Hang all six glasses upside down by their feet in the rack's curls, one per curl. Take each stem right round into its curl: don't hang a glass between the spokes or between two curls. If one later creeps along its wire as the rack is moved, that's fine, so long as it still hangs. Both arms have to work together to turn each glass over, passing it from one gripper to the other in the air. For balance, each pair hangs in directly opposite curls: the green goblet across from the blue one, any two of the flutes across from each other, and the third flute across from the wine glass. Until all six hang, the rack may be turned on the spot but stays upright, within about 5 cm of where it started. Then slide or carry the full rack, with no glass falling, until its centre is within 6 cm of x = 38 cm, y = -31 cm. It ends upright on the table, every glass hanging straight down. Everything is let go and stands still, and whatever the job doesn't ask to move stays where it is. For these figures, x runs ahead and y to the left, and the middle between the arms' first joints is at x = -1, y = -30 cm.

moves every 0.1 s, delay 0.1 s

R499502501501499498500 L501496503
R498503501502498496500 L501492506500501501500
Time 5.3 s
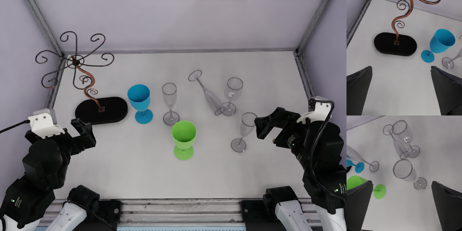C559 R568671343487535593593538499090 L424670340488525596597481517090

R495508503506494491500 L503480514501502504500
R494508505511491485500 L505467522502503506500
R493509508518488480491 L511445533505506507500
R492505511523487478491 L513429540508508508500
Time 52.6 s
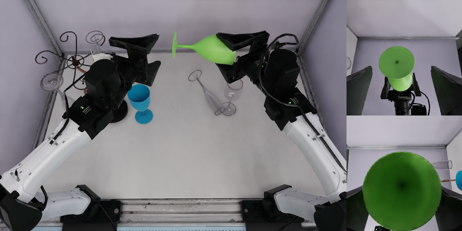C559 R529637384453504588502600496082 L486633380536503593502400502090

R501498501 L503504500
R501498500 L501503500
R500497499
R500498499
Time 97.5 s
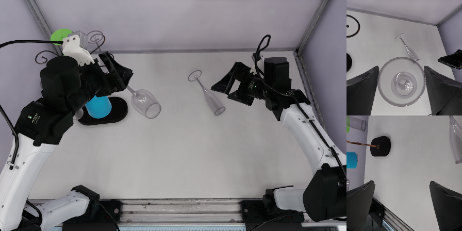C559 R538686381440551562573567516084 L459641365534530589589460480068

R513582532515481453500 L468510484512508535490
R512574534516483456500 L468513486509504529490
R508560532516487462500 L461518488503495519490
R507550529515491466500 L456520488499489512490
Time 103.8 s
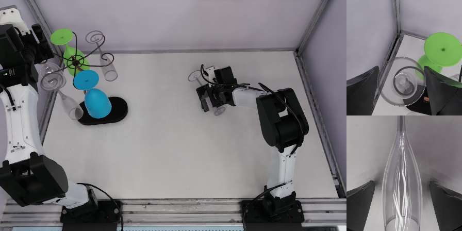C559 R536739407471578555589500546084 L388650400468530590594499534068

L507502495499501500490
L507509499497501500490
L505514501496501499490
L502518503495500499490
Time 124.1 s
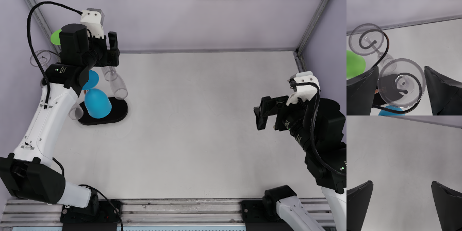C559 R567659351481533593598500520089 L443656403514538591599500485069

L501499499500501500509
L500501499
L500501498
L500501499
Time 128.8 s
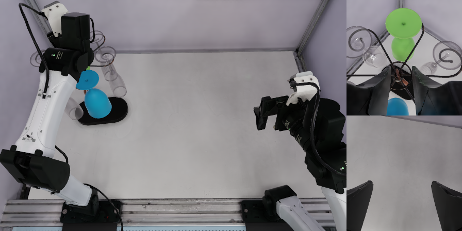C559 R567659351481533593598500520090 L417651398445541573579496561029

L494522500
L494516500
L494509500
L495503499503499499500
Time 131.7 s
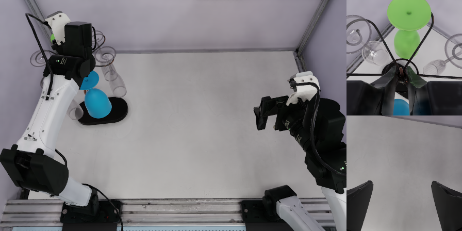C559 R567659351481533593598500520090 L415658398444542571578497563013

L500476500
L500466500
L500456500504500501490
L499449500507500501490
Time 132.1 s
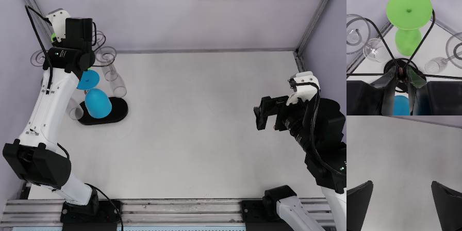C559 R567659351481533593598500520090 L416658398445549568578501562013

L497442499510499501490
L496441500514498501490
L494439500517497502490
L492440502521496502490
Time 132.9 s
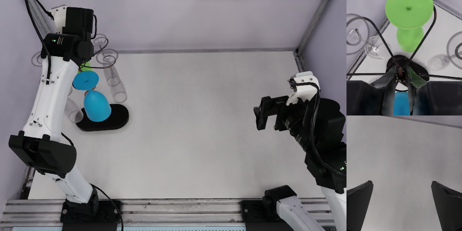C559 R567659351481533593598500520090 L418657396448558562580509559013

L492441508524495502490
L493444508524495502490
L493452508521495502490
L493460507518495503490
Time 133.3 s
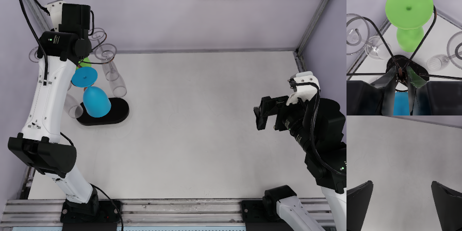C559 R567659351481533593598500520090 L417652396448555566580505560013

L493465505516496502490
L494471504514497502490
L497478505511498500490
L500485507509499499490
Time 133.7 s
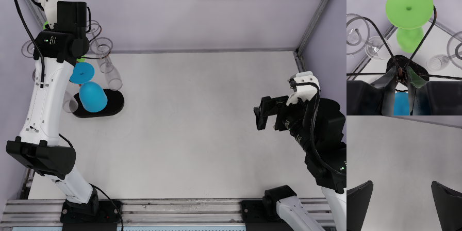C559 R567659351481533593598500520090 L415646396444547568578503563013

L502493509506500498490
L504499510504501498490
L505501509503501498490
L505502508502501498490
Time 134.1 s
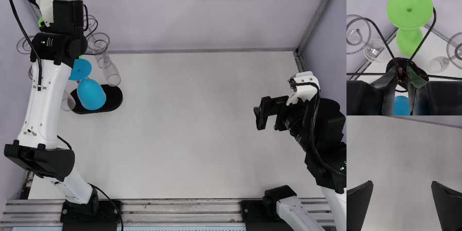C559 R567659351481533593598500520090 L414642396442543569577500564013

L504503507
L504503507
L503503506
L503503506
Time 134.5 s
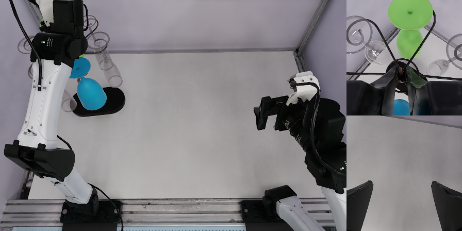C559 R567659351481533593598500520090 L414642396442543570577500564013

L503503506
L506503506501502498490
L508503506501503498490
L514503505501505499490
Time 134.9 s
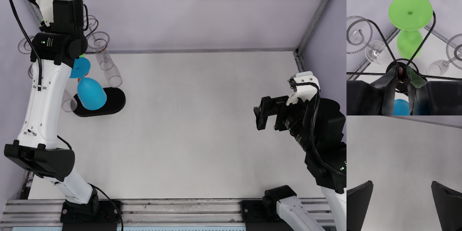C559 R567659351481533593598500520090 L414642396442543570577500564013

L520503505501507499490
L529503503500511499490
L534501501501513499490
L541499499501517498490
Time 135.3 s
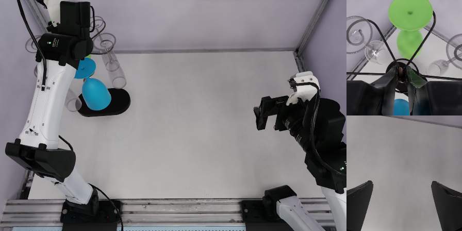C559 R567659351481533593598500520090 L420643397446543573580500559013

L547497497501519498490
L551493494502521499490
L554490491503522499490
L554490491503523499490
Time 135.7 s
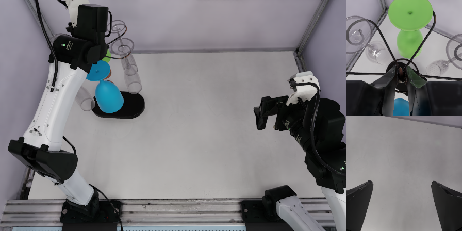C559 R567659351481533593598500520090 L435645398460545580589500545013

L553490491503523499490
L553491492503523499490
L553491492502523499490
L554491493502524499490
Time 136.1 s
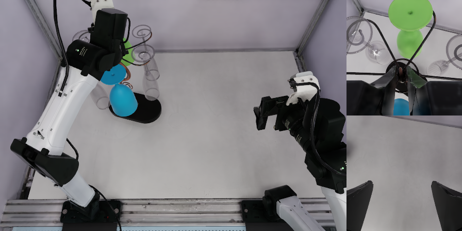C559 R567659351481533593598500520090 L452645396478545586597499525013

L556491494502524498490
L558490496503525498490
L560490498503525498490
L563489501504525497490
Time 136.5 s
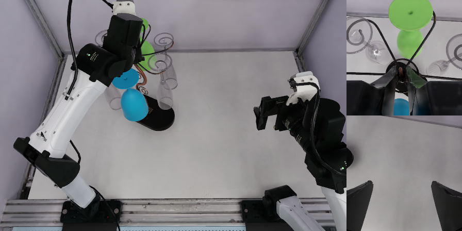C559 R567659351481533593598500520090 L467646393496547588600500505013

L564488502504525497490
L562485502504524496490
L559482500505524495490
L552482500505522495490
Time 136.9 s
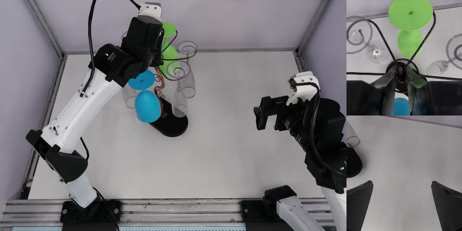C559 R567659351481533593598500520090 L484648392513549586599501485013

L546484498505520495490
L538489499504517496490
L533493499504515496490
L524498500504512496490
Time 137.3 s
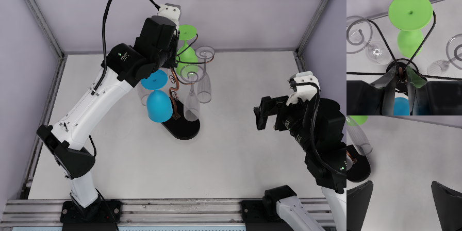C559 R567659351481533593598500520090 L496649391526549583596499471013

L518502501504510496490
L515509502504508496490
L510509499503507496490
L507501496503507495490
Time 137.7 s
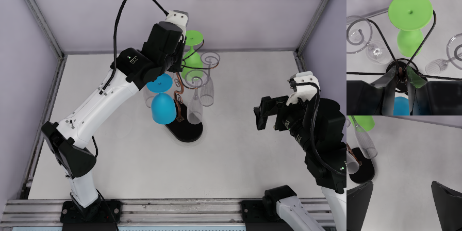C559 R567659351481533593598500520090 L500655393528550582595500467013

L503500494502507496490
L504504494500506497490
L504507494498506498490
L504511494497506499490
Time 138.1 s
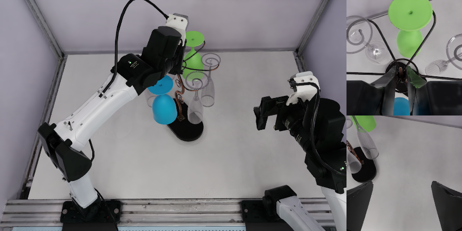C559 R567659351481533593598500520090 L500657393530547583594499466013

L504515494496506499490
L503516494495506500490
L503518493494506500490
L503518493494506501490
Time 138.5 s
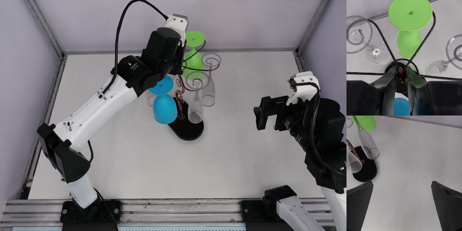C559 R567659351481533593598500520090 L501657393531545584594499466013

L503517493494506501490
L502517493493506501490
L502517493493506501490
L502517493493506501490
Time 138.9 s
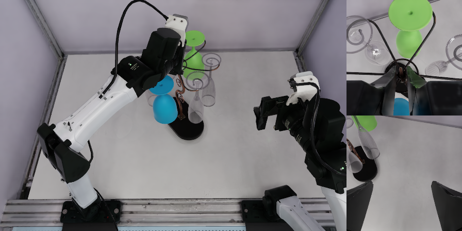C559 R567659351481533593598500520090 L501657393531545584594499466013

L502517493493506501490
L502517493494506501490
L501516494494505502490
L502516495494504502490
L502515496495503503490
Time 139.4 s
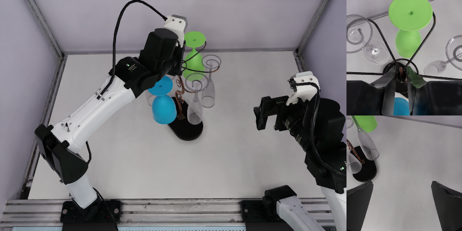C559 R567659351481533593598500520090 L501657393534545583593497463013

L501515496495502503490
L500514497495501503490
L500514497496500503490
L499514498496500503490
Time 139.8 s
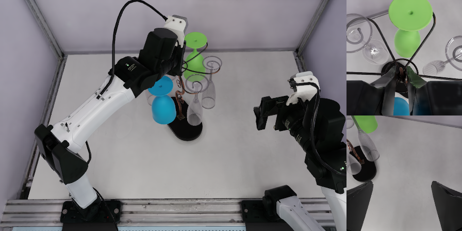C559 R567659351481533593598500520090 L501657392536545582592496462013

L499513498496500503490
L499513498496500503490
L499513498496500503490
L499513498496500503490
L499512498496500503490
L499512498496500503490
L499512498496500503490
L500506499497500503516
L500501500497500503516
L499494499498500503518
L499480500502499501505
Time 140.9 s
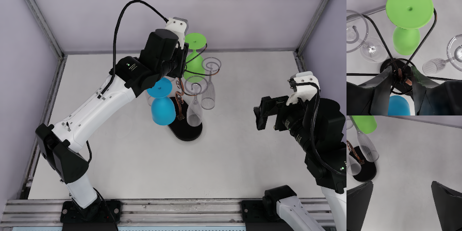C559 R567659351481533593598500520090 L502660391536549579592495461027

L495464497506499500512
L494450495509498498510
L491445485512498497514
L487446474513498498508
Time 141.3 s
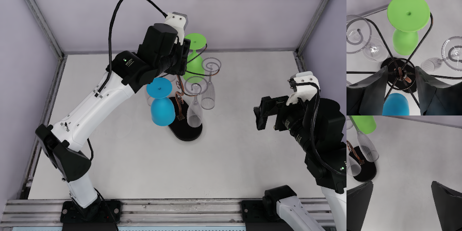C559 R567659351481533593598500520090 L501653390537548579592495461041

L477457455512498500510
L468460440514497500505
L460465433514496500508
L458466434515495500505
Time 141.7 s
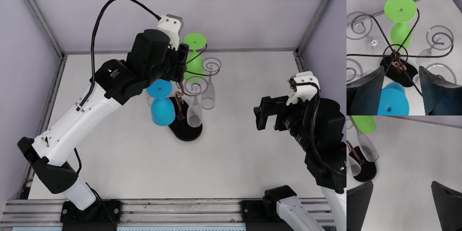C559 R567659351481533593598500520090 L497645376540543581590496457052

L463470448514493499507
L467479459511492501500
L474487476508491502500
L479492486507491503500
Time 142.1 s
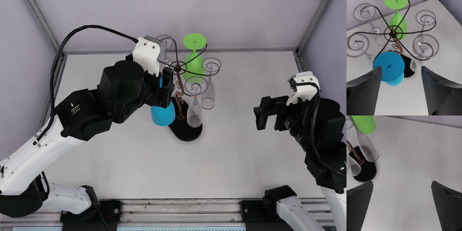C559 R567659351481533593598500520090 L490637355544533584589497455059

L484494496505492503500
L487494501505493502500
L489492503504494501500
L491491503504495500500
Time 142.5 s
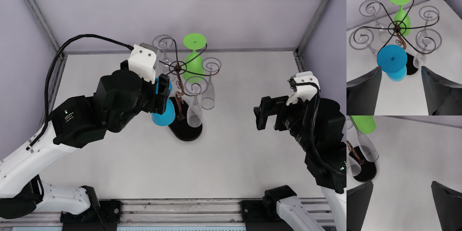C559 R567659351481533593598500520090 L487638353540533586590500457059

L491491502504495500500
L492491502505495500500
L492491502504496500500
L494492502504497500500
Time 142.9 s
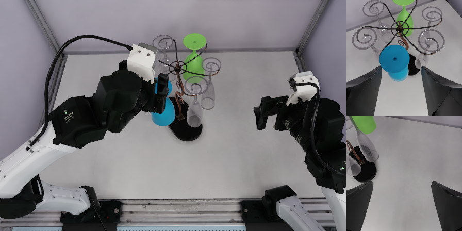C559 R567659351481533593598500520090 L486637353538532587592501460059

L497494502503498500500
L500496501
L502497501
L502498501
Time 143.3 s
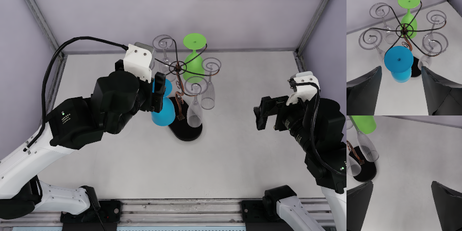C559 R567659351481533593598500520090 L484636353535530589593502463059

L502499500
hold
hold
hold
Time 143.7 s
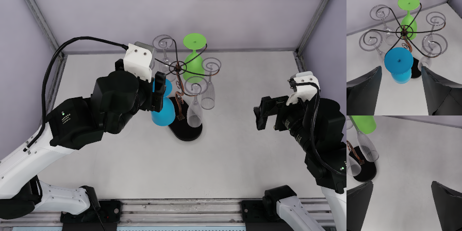C559 R567659351481533593598500520090 L484635354535529589593502462059

hold
hold
hold
hold
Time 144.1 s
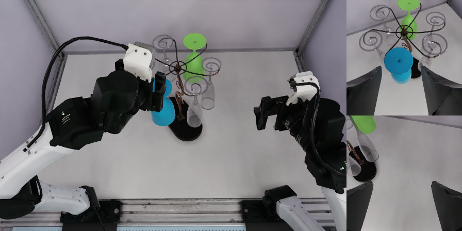C559 R567659351481533593598500520090 L484635354536529589593502462059

hold
hold
hold
hold
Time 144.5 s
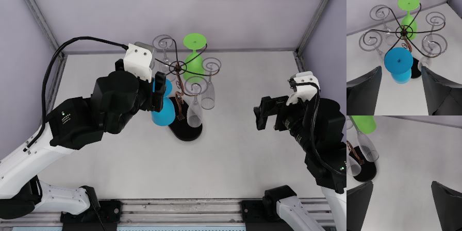C559 R567659351481533593598500520090 L484635354536529589593502462059

hold
hold
hold
hold
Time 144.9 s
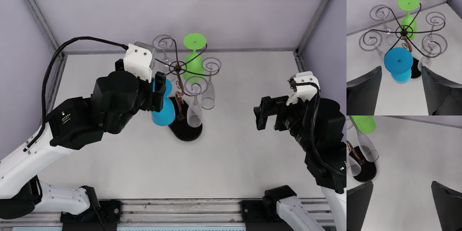C559 R567659351481533593598500520090 L484635354536529589593502462059

done
